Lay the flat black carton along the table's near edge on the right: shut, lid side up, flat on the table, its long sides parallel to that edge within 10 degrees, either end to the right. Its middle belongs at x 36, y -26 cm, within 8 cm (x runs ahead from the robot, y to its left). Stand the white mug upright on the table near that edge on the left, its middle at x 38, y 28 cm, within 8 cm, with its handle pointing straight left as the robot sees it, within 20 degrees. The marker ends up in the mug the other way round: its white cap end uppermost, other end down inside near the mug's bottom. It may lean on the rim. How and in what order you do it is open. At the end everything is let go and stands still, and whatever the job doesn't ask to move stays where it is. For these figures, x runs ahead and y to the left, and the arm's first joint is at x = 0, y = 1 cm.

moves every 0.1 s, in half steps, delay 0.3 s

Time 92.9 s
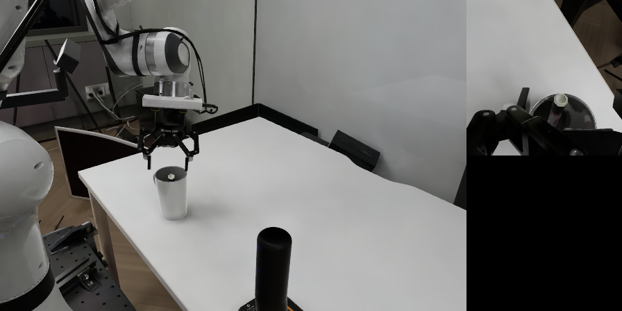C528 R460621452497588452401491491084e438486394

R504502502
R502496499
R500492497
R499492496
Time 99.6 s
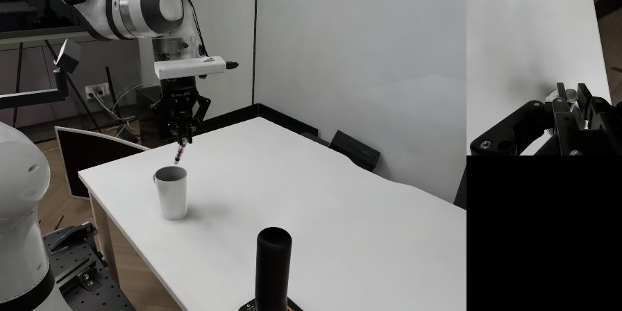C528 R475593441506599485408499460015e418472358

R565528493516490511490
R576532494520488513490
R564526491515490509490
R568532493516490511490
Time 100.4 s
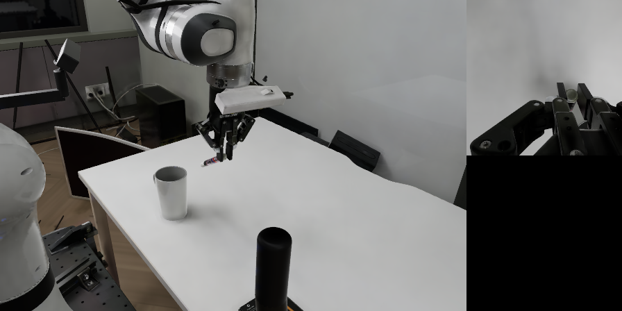C528 R497602437493600506412497452015e429474364

R562552505516490511490
R566562504520488513490
R556548500515490509490
R556556500516490511490
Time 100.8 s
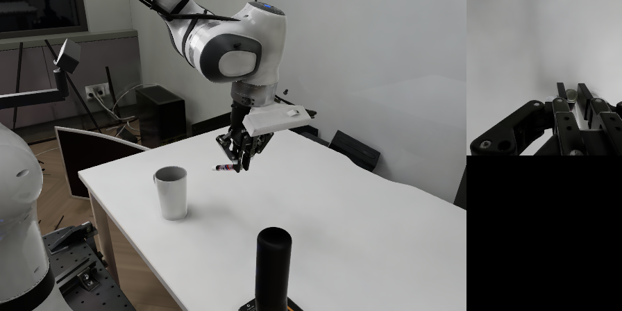C528 R505608436488598514414496449015e435476369

R551562504517488512490
R552572505522488516490
R539556505517490512490
R538562506518490514490
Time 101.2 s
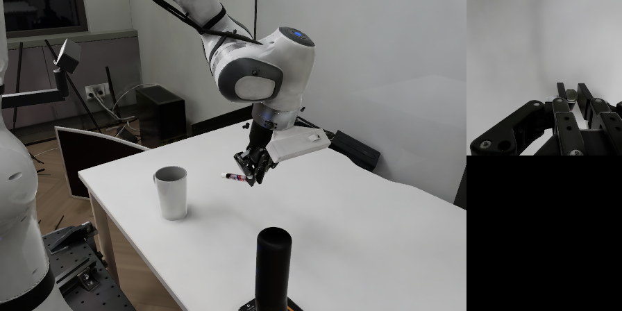C528 R513618436481596523417497444015e446481375

R537564512519488515490
R537572515523486517490
R531554514521488514490
R534562512521490514490
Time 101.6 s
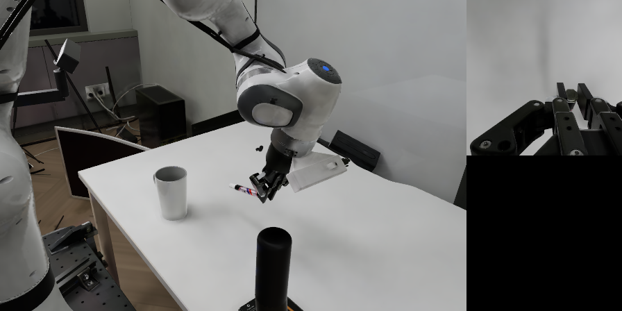C528 R519628434475592529419497441015e456487380

R535564513524490514490
R535564516525488516490
R532552516522490516490
R527548515519492511490
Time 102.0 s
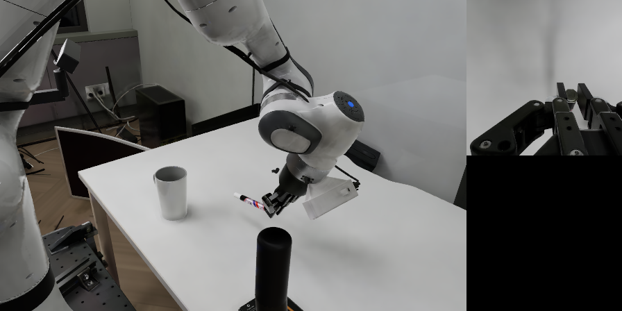C528 R524638434469588535422498437015e466496382

R519542518515494509490
R512534519513496507490
R507524520513496507490
R506516518512498506490
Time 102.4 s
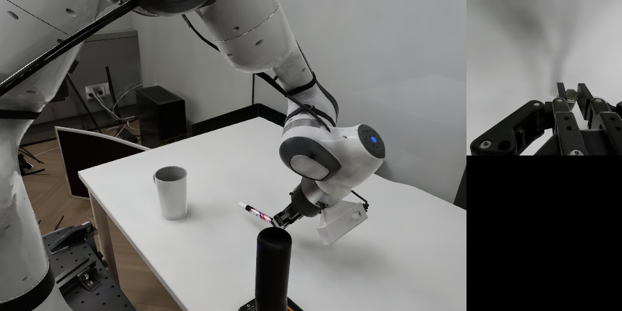C528 R528646433463584540425498434015e475504383

R505510516511498504490
R501508514509498505490
R501508514508498504490
R500508513508498504490
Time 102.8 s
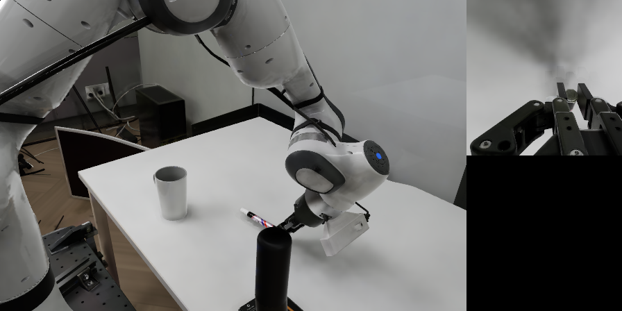C528 R529652434462583541425498433015e479509383

R500510513508498504490
R500506513508500504490
R500500513508500504490
R501496512510500503490
